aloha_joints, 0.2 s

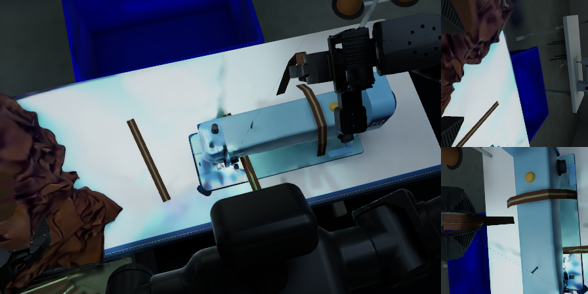R joints 7 -124 -33 -122 -9 -34 69, 393 -209 378, 43 1 -90, 6 100 4, 22. L joints 36 24 82 -146 26 65 -73, 267 457 260, 77 -29 -57, -35 -94 0, 108. Camera -2 78 1252, 30 -8 -95, -25 -97 0
[0.627, 0.428, 1.426, -2.549, 0.452, 1.142, -1.280, 1.00, 0.121, -2.165, -0.574, -2.137, -0.150, -0.592, 1.213, 0.21]

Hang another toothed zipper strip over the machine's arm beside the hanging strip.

[0.627, 0.428, 1.426, -2.549, 0.452, 1.142, -1.280, 1.00, 0.182, -2.097, -0.557, -2.210, -0.172, -0.595, 1.279, 0.00]
